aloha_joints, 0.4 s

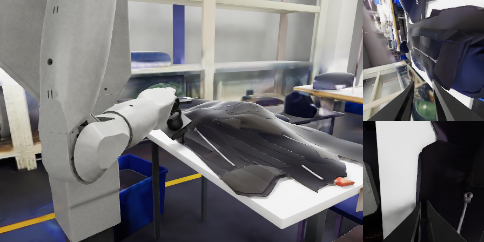R joints 19 -14 27 115 66 -30 50, 377 -16 16, 50 29 -81, 86 -17 47, 10. L joints -42 46 32 -97 -43 -32 12, 422 605 155, 85 -25 -47, -45 14 -88, 31. Camera -253 -776 359, 62 74 -26, 77 -64 0
[-0.726, 0.805, 0.551, -1.689, -0.749, -0.564, 0.212, 0.34, 0.337, -0.241, 0.475, 2.006, 1.151, -0.518, 0.873, 0.11]

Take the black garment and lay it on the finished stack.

[-0.725, 0.781, 0.573, -1.816, -0.706, -0.607, 0.253, 0.40, 0.305, -0.249, 0.494, 2.107, 1.204, -0.586, 1.005, 0.00]
